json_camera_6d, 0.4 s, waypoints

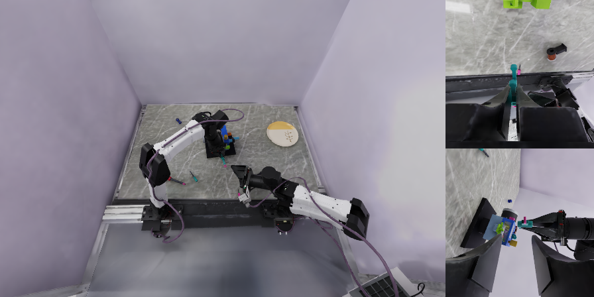R 55 104 832, -93 -10 36, -28 -47 -84, 46. L -5 32 869, 25 44 86, 93 -34 -9, 7. Camera 937, 2 -53 -85
{"right": {"position": [0.055, 0.104, 0.832], "rotation": [-0.254, 0.875, -0.413, -0.277, -0.474, -0.836], "gripper": 0.046}, "left": {"position": [-0.005, 0.032, 0.869], "rotation": [-0.256, -0.829, 0.498, 0.934, -0.345, -0.095], "gripper": 0.007}}

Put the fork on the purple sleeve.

{"right": {"position": [0.040, 0.090, 0.829], "rotation": [-0.251, 0.890, -0.381, -0.242, -0.439, -0.865], "gripper": 0.046}, "left": {"position": [-0.005, 0.032, 0.869], "rotation": [-0.256, -0.829, 0.498, 0.934, -0.345, -0.095], "gripper": 0.000}}
